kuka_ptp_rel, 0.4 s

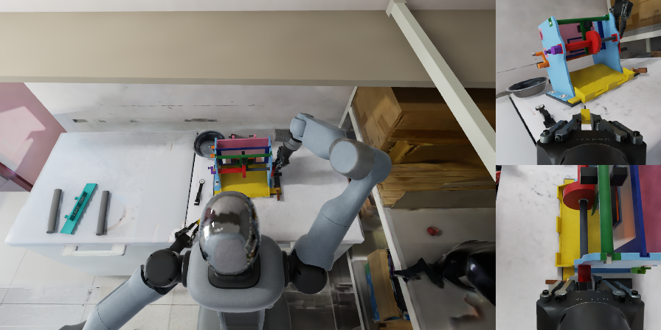R joints -95 -70 45 92 81 -3 -55, 490 -162 175, 1 26 -97, 100 5 2, 22. L joints 140 -42 -46 -131 -15 -28 -2, 268 195 54, 84 -50 -19, -54 -82 -21, 16. Camera -174 -43 1177, 56 1 -83, 1 -100 -1

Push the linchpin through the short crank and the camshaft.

R: GRIP(0.0)
L: PTP_REL {A1 -7.78, A2 2.77, A3 -2.03, A4 3.79, A5 6.79, A6 -2.58, A7 3.71}
L: GRIP(0.0)
